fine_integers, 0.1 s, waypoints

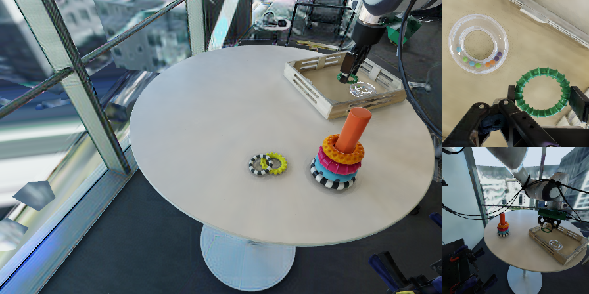R 709 -166 87, 0 1 -100, -33 94 1, 62. Camera 281 510 499, 61 -32 -72, -47 -88 -1
70877,-16572,8716,-5235,30930,168,6196

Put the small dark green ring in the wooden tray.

73334,-18069,4471,-5324,30615,-141,2175
